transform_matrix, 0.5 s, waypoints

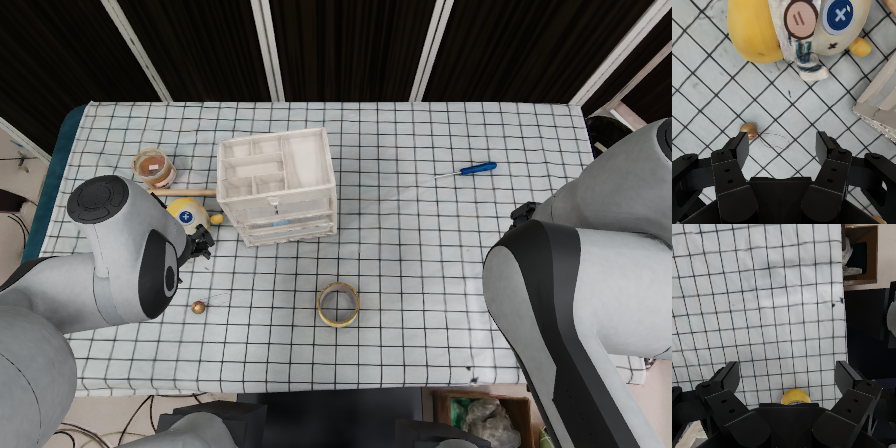R 331 -243 313, 0 0 -100, -100 1 0, 85. L 333 300 136, 3 2 -100, 77 -64 1, 59. Camera 158 3 870, 37 3 -93, 10 -100 1
right matrix: -0.014 -1.000 0.001 0.331 -1.000 0.014 0.003 -0.243 -0.003 -0.001 -1.000 0.313; gripper: 0.085
left matrix: 0.636 0.771 0.028 0.333 0.771 -0.637 0.021 0.300 0.034 0.008 -0.999 0.136; gripper: 0.059

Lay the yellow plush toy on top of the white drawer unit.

left matrix: 0.473 0.881 -0.005 0.407 0.881 -0.473 -0.001 0.322 -0.003 -0.004 -1.000 0.131; gripper: 0.060
